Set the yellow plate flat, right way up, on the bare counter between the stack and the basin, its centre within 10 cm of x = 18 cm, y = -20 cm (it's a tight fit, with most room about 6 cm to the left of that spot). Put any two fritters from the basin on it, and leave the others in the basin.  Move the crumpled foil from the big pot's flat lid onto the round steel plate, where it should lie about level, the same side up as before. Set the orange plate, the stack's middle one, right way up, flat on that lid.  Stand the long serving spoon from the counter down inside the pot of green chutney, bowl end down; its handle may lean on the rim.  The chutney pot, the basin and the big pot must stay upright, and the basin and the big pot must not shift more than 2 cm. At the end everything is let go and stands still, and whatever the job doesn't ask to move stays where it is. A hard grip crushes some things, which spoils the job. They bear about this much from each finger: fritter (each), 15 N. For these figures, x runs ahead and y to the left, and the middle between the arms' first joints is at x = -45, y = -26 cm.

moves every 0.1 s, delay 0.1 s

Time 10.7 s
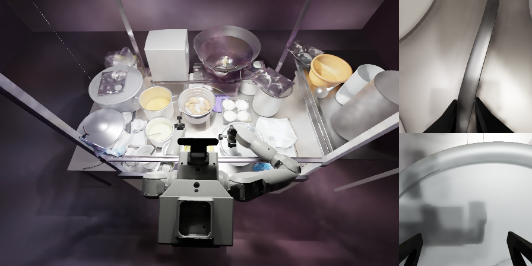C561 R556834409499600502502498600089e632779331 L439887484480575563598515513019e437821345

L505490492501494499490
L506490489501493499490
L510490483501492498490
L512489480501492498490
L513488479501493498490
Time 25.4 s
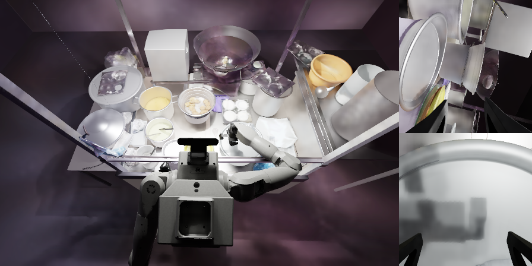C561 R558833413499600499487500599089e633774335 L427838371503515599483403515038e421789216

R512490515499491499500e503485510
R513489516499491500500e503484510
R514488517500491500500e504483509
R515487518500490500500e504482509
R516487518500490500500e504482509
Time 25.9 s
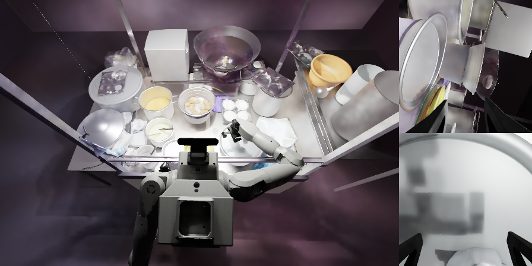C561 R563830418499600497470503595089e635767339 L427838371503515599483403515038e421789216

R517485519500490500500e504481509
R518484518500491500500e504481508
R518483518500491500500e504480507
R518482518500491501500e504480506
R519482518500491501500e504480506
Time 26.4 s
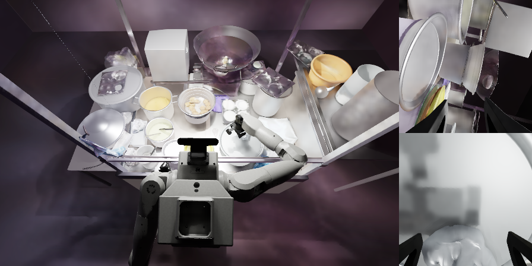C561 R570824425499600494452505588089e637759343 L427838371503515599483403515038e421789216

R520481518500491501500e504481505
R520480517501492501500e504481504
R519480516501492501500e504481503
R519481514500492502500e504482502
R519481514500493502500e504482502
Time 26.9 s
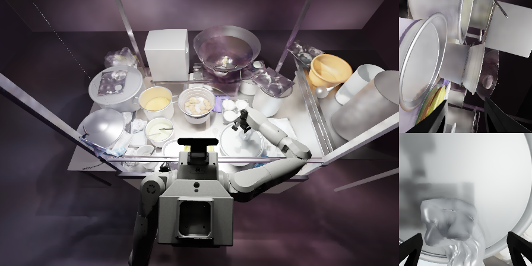C561 R579817431498600492438505578089e638750345 L427838371503515599483403515038e421789216

R519481513501494502500e504483501
R518480513501494502500e504484500
R517481512501494502500e503485500
R517483510501495501500e503487500
R515484509501495501500e503488499
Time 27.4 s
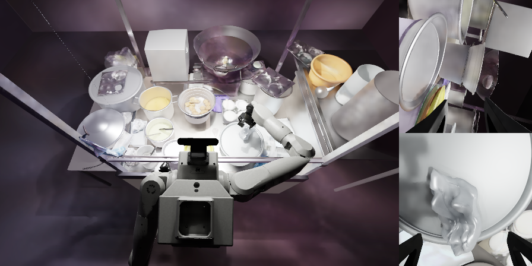C561 R586809435495600492428503570089e640743345 L427838371503515599483403515038e421789216

R513486507501496502500e503489499
R512487506501497502500e502490498
R511488506501497501500e502492498
R510491505e501494499
R506494504500499501500e501496500
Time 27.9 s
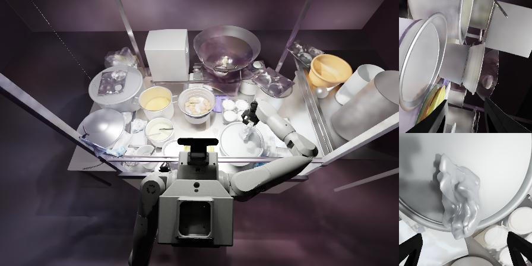C561 R592804438494599492423500564089e641739345 L427838371503515599483403515038e421789216

R504496502e501497499
R503498501e501498499
R502499500
R502499500
R502499500
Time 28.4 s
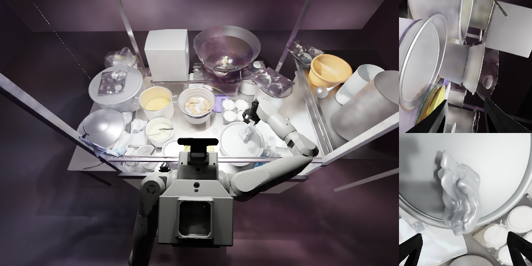C561 R593803439493599492423500564089e641738345 L427838371503515599483403515038e421789216

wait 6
R502508502
R504515504
R506527506499502501500
R506536506498503501500
R503529503498502500500
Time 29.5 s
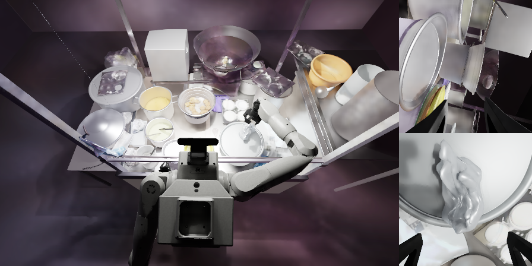C561 R596808441492599493425498566089e641739345 L427838371503515599483403515038e421789216

R500529501498501500500
R500532503499501501500
R501535504e492521506
R498534500e493521503
R496534495
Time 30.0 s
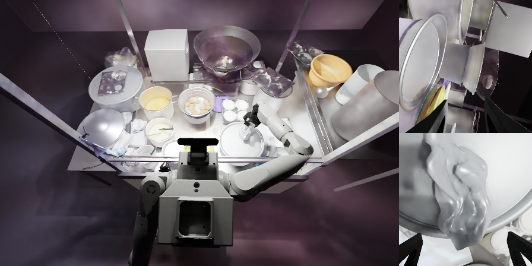C561 R598821443491599492427498568089e638744348 L427838371503515599483403515038e421789216

R495529494
R495520496
R496515498
R496511500
R497510500
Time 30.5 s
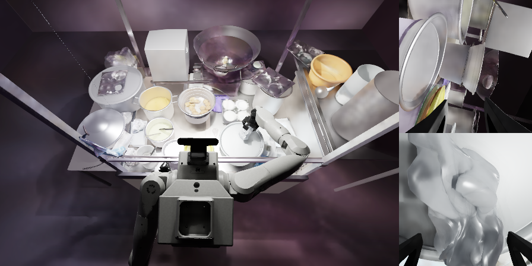C561 R598832441491599491426500568089e637749348 L427838371503515599483403515038e421789216

R496510499
R496510499
R496510499e497510500
R497509499e497510500
R496509497499500501495
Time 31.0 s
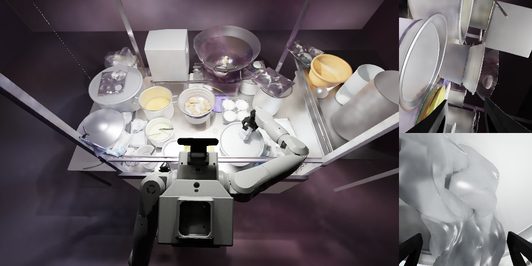C561 R597835442490599492427498568089e636751348 L427838371503515599483403515038e421789216

R498507496498500500495
R498503499499500500490
R497501500500500500490
R497501500500500500490
R497501499500499500490
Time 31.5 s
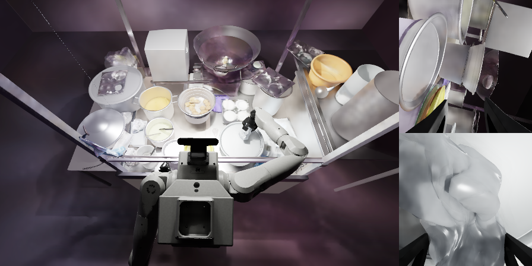C561 R597837442490599491427499568075e636752348 L427838371503515599483403515038e421789216

R497501499500499500490
R498501499500500500490
R499501500500500500490
R499501500500500500490
R500500500500500500490
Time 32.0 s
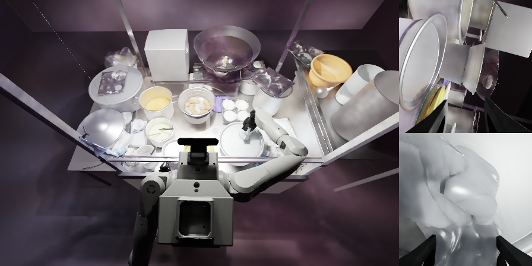C561 R597837441490599491427499568055e636752348 L427838371503515599483403515038e421789216

R500500500500500500490
R500500500500500500490
R501500500500500500495
R501500500500500500495
R501500500500500500495
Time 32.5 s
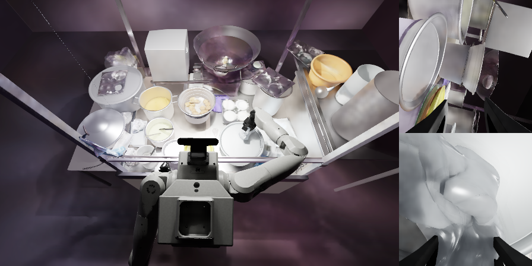C561 R596837441490599491427499568052e636752348 L427838371503515599483403515038e421789216

R500500500500500500505
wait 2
R499493500
R498487500
R494476499
R492467500
R482471499
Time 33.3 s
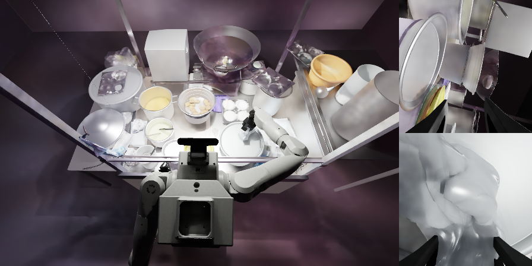C561 R594833440490599489426501567052e636751348 L427838371503515599483403515038e421789216

R472481497
R466489493
R462496490
R461499491
R460500491
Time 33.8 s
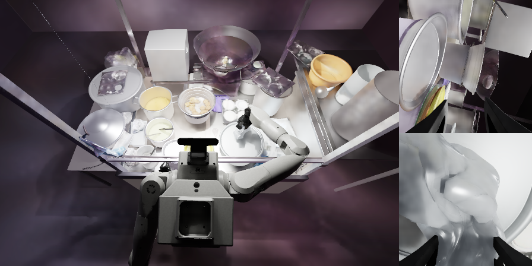C561 R581825438490599491427499568051e636749349 L427838371503515599483403515038e421789216

R474500494
R474501494
R470501492
R463501490
R471501493
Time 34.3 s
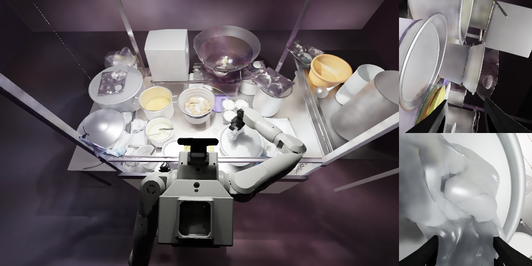C561 R567825435490599491427499569051e633751353 L427838371503515599483403515038e421789216

R472501494
R470501493
R464501491
R471501492
R471501492
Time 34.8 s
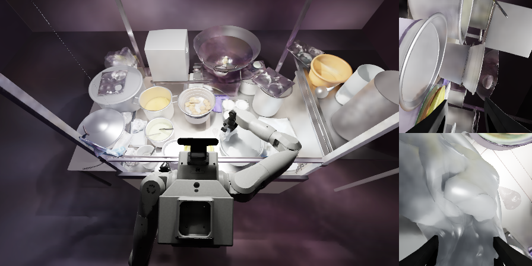C561 R551825433490599491427499568051e629753358 L427838371503515599483403515038e421789216

R469501492
R464502491500498500500
R471501492499497500500
R472502492499497500500
R469502492500498500500
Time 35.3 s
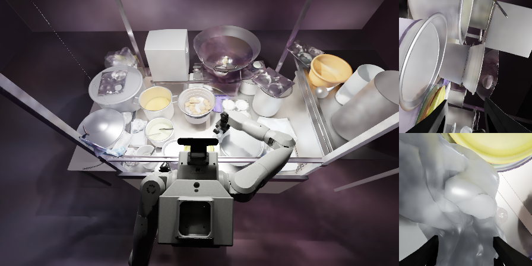C561 R537826429490599490425499566051e623756364 L427838371503515599483403515038e421789216

R463503491500497500500
R471502492500497501500
R471501492500496500500
R471502493500496500500
R464503492500495500500
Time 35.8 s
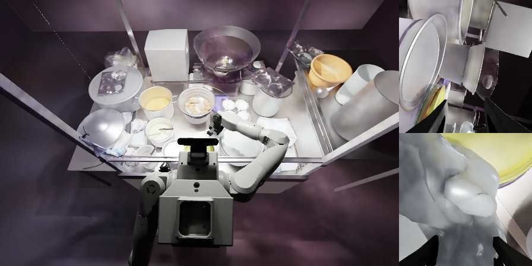C561 R524827427491599490423499563051e616758370 L427838371503515599483403515038e421789216

R471502493500496500500
R472502493500496500500
R471504493499495500500
R465505492499494500500
R472503493500495500500
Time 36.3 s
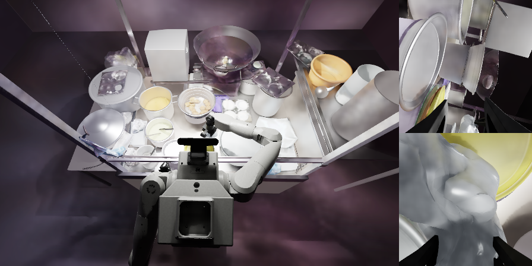C561 R510828424491599489418499558051e608761376 L427838371503515599483403515038e421789216

R472503492500494500500
R471503493500494500500
R465505492500493500500
R472502492500494500500
R472502492499494500500
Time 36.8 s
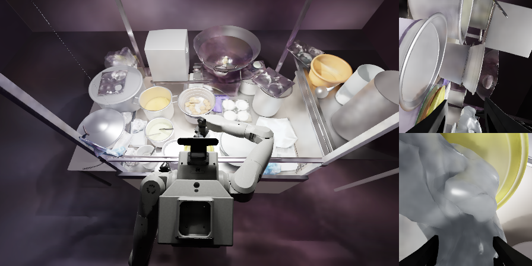C561 R495830421492599489413499549051e597764382 L427838371503515599483403515038e421789216

R471504493500494500500
R465505493500493500500
R472503492500494500500
R471502492500494500500
R470504493500494500500
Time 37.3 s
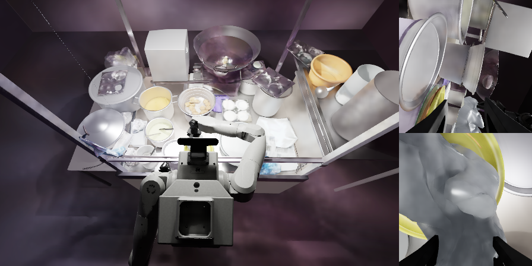C561 R481831417493599488408499540051e585766387 L427838371503515599483403515038e421789216

R465505493500493500500
R472502492499494500500
R472502491499494500500
R470504493500494500500
R465506492500493500500
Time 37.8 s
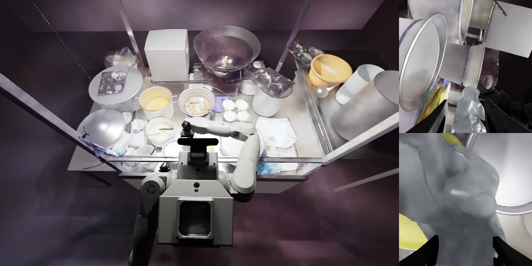C561 R468833415495599487405499531051e573767390 L427838371503515599483403515038e421789216

R473503491500494500500
R472502491500494500500
R470504493500494500500e470508500
R465506493500493500500e464510499
R472504489499494501500
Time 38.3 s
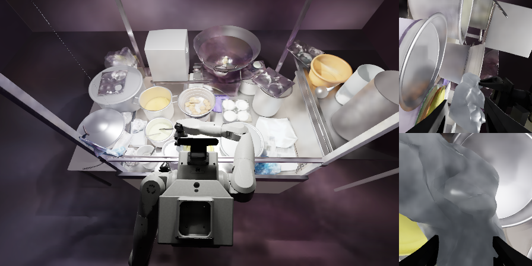C561 R454836413497599488402500522051e560769392 L427838371503515599483403515038e421789216

R473508490499495500500
R473515494500495499500
R473517496500496500500
R474522490499496501500
R481526492
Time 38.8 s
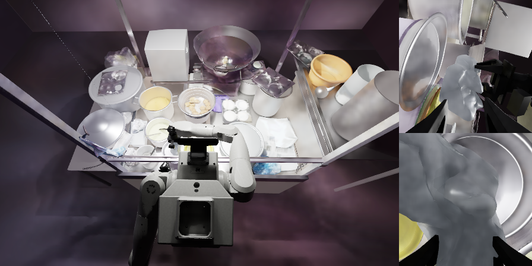C561 R441841410498599487401500513051e547773391 L427838371503515599483403515038e421789216

R489526496e485522487
R493522497e490522486
R495520495
R496517496
R495510498
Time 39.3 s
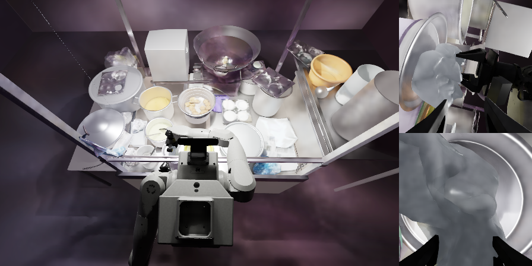C561 R437853408498599486401500512051e540781386 L427838371503515599483403515038e421789216

R495506500e495511492
R497506500e496512492
R499509497
R500511495
R499508498
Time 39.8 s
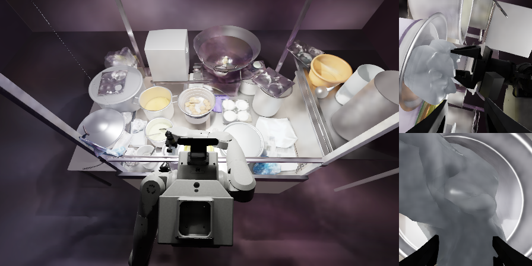C561 R435856408498599486401499512051e538785383 L427838371503515599483403515038e421789216

R498505500
R498502500e498506495
Re498506496
R500503498
R501502498
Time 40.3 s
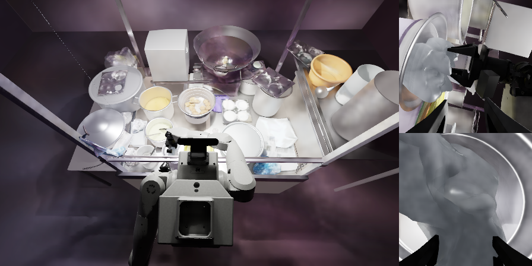C561 R435858409497599487401499512051e538787382 L427838371503515599483403515038e421789216

hold
hold
R501501500500499499531
R500501500500499500531
R500500500500500500520
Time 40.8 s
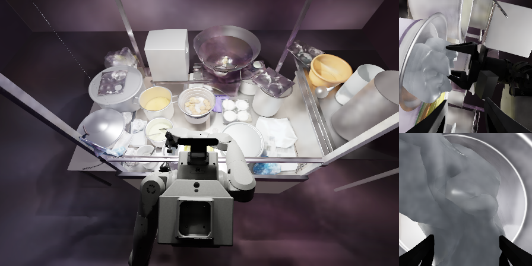C561 R435859408498599486401499512070e537787382 L427838371503515599483403515038e421789216

R499498501
hold
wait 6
R500494500
R500488501
R501478503
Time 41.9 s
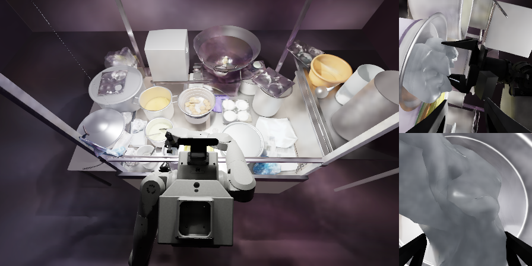C561 R435858408498599486401500511080e538786382 L427838371503515599483403515038e421789216

R501471506
R505458508
R509449507
R513443506e519464523
R514442506502499500500e521457526
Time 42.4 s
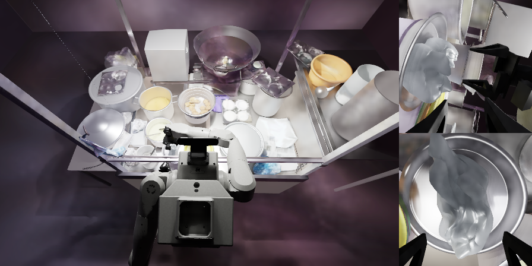C561 R435839408497599484401499511080e542780386 L427838371503515599483403515038e421789216

R529446509503497501495e534457524
R540451510503497503495
R547474511502498502490
R548494510501498502490e549480504
R545504504500497502490e546482502
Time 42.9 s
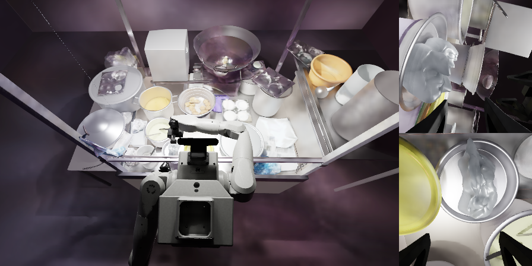C561 R449817410494599487400494506070e558765394 L427838371503515599483403515038e421789216

R529500503500498501490
R527497509501498502490
R530504505501497503490
R539508502501497503490
R533509504501499501490
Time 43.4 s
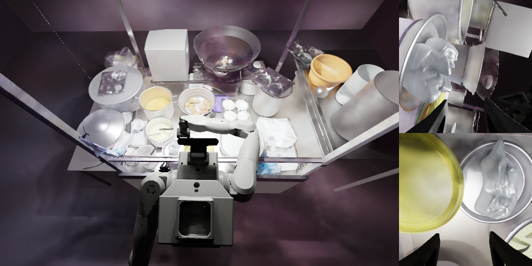C561 R464818410490599487401490500050e574761392 L427838371503515599483403515038e421789216

R531511504500499501490
R530510501500497503490
R536512500500496503490
R531511503500499500492
R530512504500499501495
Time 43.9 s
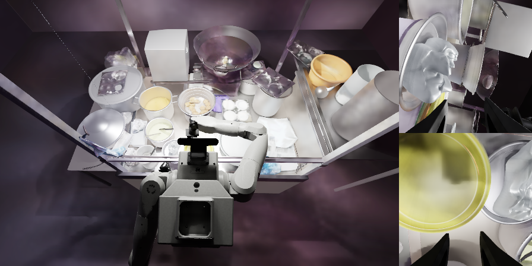C561 R479823411487598488401487496031e589762386 L427838371503515599483403515038e421789216

R530511502501497503500e528510482
R537513500500496503500e534511477
R532514501
R530514500499499500500
R530512501501497502500
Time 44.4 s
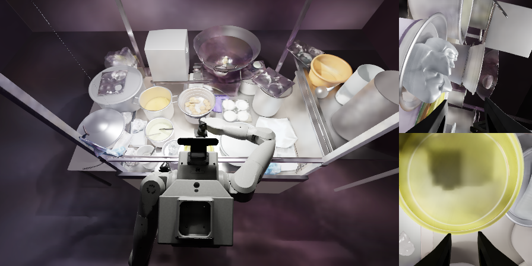C561 R493828412485598488402484491028e602764378 L427838371503515599483403515038e421789216

R536513501501497503500
R532511502
R530511502500499501500
R530512501500496503500e522504480
R536514500500497503500e526503476
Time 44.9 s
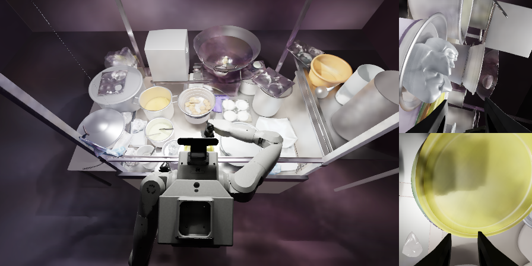C561 R506832413481597488403479485028e612764371 L427838371503515599483403515038e421789216

R532514500
R528516499500499500500
R522517499500497502500
R523519498
R522515499500500500500
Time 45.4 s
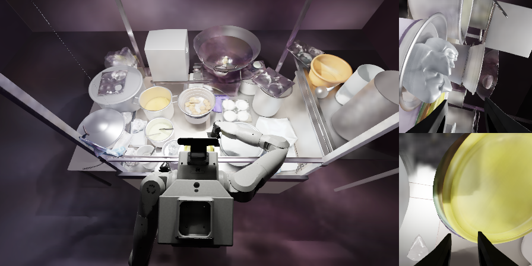C561 R518839413478597488405476480028e620765363 L427838371503515599483403515038e421789216

R511514499
R501514498e499500501
R497514497e496501504
R497511498
R498506502
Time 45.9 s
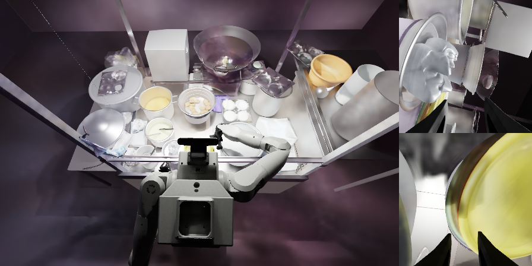C561 R522846411478597487405476480028e622766360 L427838371503515599483403515038e421789216

R498507501
R499508500
R498509499
R498508498
R499505499
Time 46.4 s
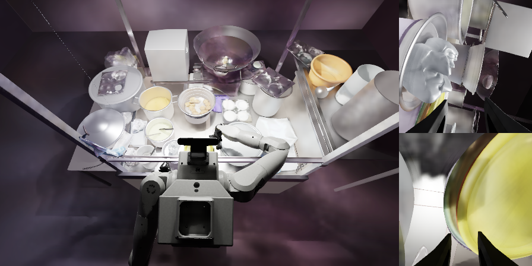C561 R521848412478597489405476480028e620767361 L427838371503515599483403515038e421789216

R500503499
hold
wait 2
R500505499
R500509498
R499514496
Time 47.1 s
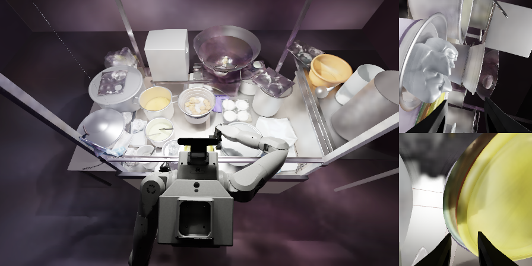C561 R521850412477597489405476480028e620768360 L427838371503515599483403515038e421789216

R499516494
R499512495
R498510496
R498509499
R498509499
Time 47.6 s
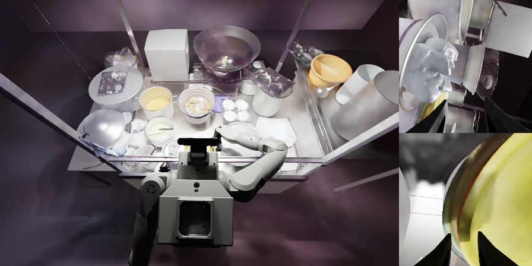C561 R520856410478597489405476480028e619771360 L427838371503515599483403515038e421789216

R497508498
R498508498
R498508498
R499507498
R499504499499500500472
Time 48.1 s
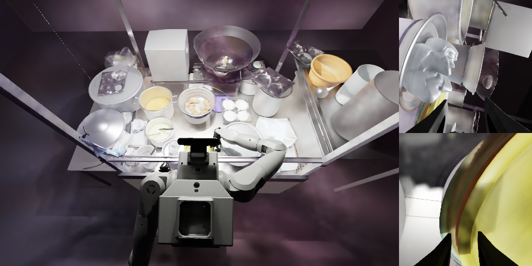C561 R519859410477597489405476480028e618773360 L427838371503515599483403515038e421789216

R499502499499500500472
R502502500500500498486
R504503500501500498488
R504503500501499498488
R504503500500499498488
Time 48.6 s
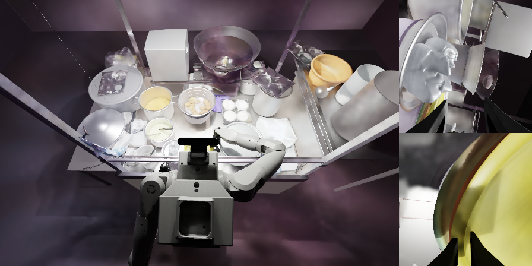C561 R518859410476596488405474481013e617773360 L427838371503515599483403515038e421789216

R504502500
R503502500
R503502500
R503502500
R503502500
R503502499
R503502500
R502502500
R502502499
R502501499
R501501499
hold
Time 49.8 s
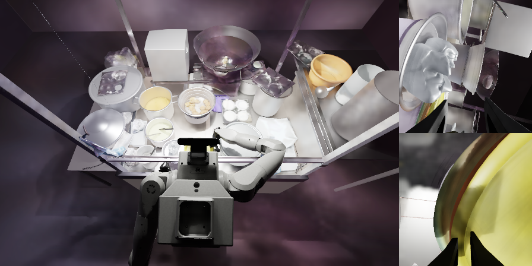C561 R518859410476596488405474480013e617773360 L427838371503515599483403515038e421789216

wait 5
R500498500502500502490
R500495500503500503490
R499489499503500506490
R497484499503500509490
R493476501501501514490
R490469502497503518490
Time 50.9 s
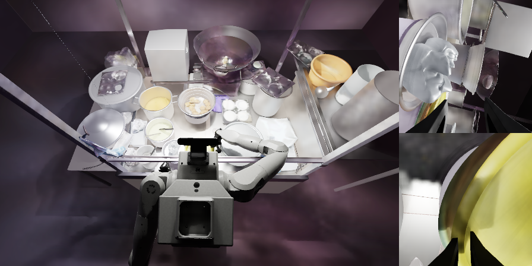C561 R519857410472596493407471478012e621772357 L427838371503515599483403515038e421789216

R489462504496504520489
R489456507496505520491
R490450511497506520492e516478495
R491445515498507519494e516475497
R493438523499508518495
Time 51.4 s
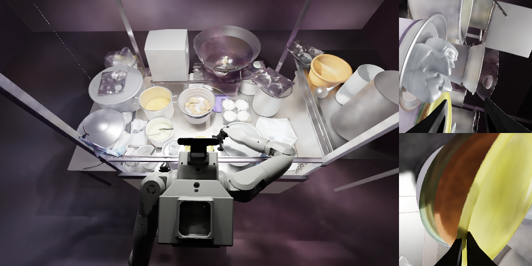C561 R518844409448585489416447487005e628767351 L427838371503515599483403515038e421789216

R492432529500509518500
R492453519501506512500
R490473507501502508500
R488483502500500506500
R487484500500500506498
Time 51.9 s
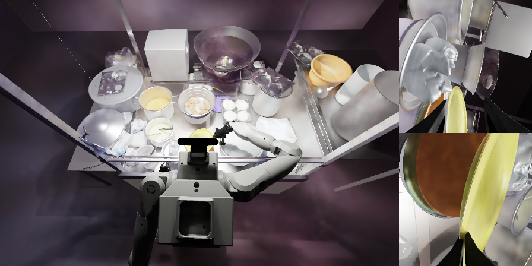C561 R520829417438578495422437494002e632761349 L427838371503515599483403515038e421789216

R486483502500500507498
R486482502500500507498
R490486503500500504498
R495493501
R497496501
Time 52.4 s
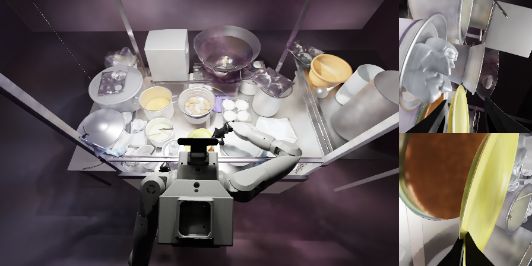C561 R518827417434575494425434495002e632761349 L427838371503515599483403515038e421789216

R498497501
R499497501
R499498501
hold
hold
